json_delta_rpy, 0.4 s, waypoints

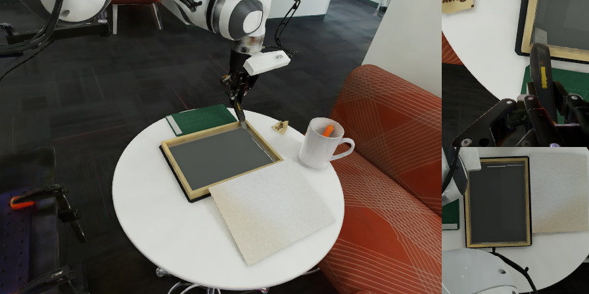R 722 234 84, 0 1 -100, -98 -20 0, 25. Camera 326 -390 551, 37 64 -67, 90 -43 9

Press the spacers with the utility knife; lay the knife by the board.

{"arm": {"position": {"x": -3.6, "y": -1.4, "z": 8.2}, "rotation": {"roll": -0.5, "pitch": 0.6, "yaw": -7.5}, "grip": 0.01}}
